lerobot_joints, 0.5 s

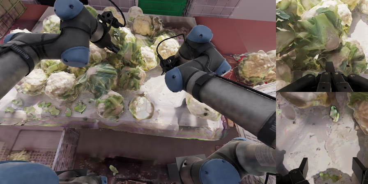R joints -67 -87 -120 -56 97 -93, 463 -224 174, 6 15 -99, 90 41 12, 72. L joints -93 -96 -103 -48 70 39, 585 45 284, 34 -36 -87, -74 -68 0, 0. Camera 76 5 760, 48 -9 -87, -10 -99 4
{"right_j1.pos": -67.4, "right_j2.pos": -87.3, "right_j3.pos": -120.0, "right_j4.pos": -56.2, "right_j5.pos": 96.9, "right_j6.pos": -92.9, "right_grip.pos": 82, "left_j1.pos": -93.2, "left_j2.pos": -95.8, "left_j3.pos": -103.2, "left_j4.pos": -48.4, "left_j5.pos": 70.0, "left_j6.pos": 39.2, "left_grip.pos": 0}

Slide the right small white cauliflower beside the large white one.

{"right_j1.pos": -85.9, "right_j2.pos": -105.8, "right_j3.pos": -95.2, "right_j4.pos": -71.6, "right_j5.pos": 100.7, "right_j6.pos": -119.1, "right_grip.pos": 82, "left_j1.pos": -93.2, "left_j2.pos": -95.8, "left_j3.pos": -103.2, "left_j4.pos": -48.4, "left_j5.pos": 70.0, "left_j6.pos": 39.2, "left_grip.pos": 0}
